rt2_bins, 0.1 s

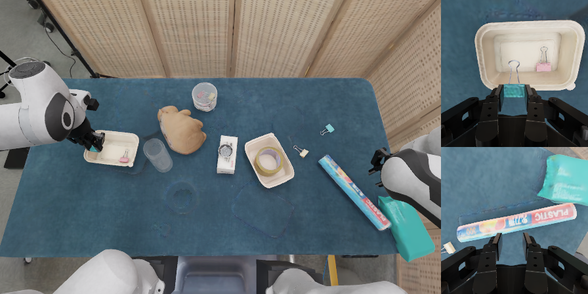R 343 -469 167, 0 -2 -100, -90 -44 1, 29. L 409 428 123, -15 3 -99, -8 -100 -2, 28. Camera 139 -8 856, 37 2 -93, 5 -100 0

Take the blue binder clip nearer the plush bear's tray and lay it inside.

0 127 126 128 128 128 128 156 128 129 126 128 128 129 254
